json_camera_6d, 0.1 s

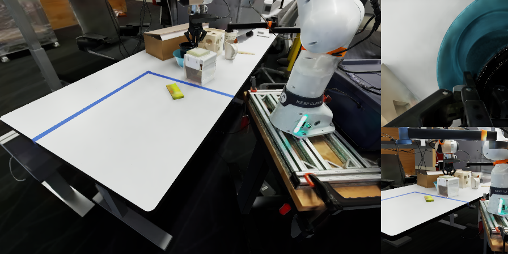R 30 -472 1092, 1 76 65, -95 22 -24, 13. Camera 466, 1 -75 -66
{"arm": {"position": [0.030, -0.472, 1.092], "rotation": [0.326, 0.610, -0.722, -0.945, 0.218, -0.242], "gripper": 0.013}}

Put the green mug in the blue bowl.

{"arm": {"position": [0.025, -0.466, 1.103], "rotation": [0.335, 0.630, -0.701, -0.942, 0.216, -0.257], "gripper": 0.000}}
